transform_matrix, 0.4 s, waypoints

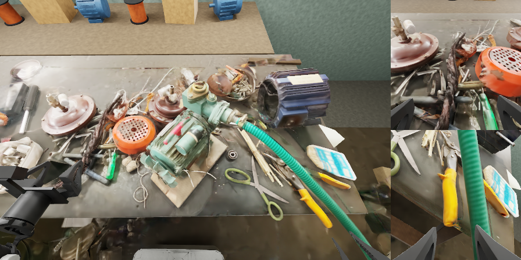R 284 -481 62, 89 15 -43, 36 -81 47, 40. L 450 255 140, 94 1 -34, 1 -100 -1, 89. Camera 321 -110 556, 50 2 -87, 1 -100 -1
right matrix: 0.282 0.358 0.890 0.284 0.569 -0.809 0.145 -0.481 0.772 0.466 -0.432 0.062; gripper: 0.040
left matrix: 0.343 0.012 0.939 0.450 -0.001 -1.000 0.013 0.255 0.939 -0.005 -0.343 0.140; gripper: 0.089

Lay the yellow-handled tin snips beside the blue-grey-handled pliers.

right matrix: 0.271 0.386 0.882 0.317 0.579 -0.797 0.171 -0.470 0.769 0.464 -0.439 0.028; gripper: 0.035
left matrix: 0.343 0.012 0.939 0.449 -0.001 -1.000 0.013 0.256 0.939 -0.005 -0.343 0.138
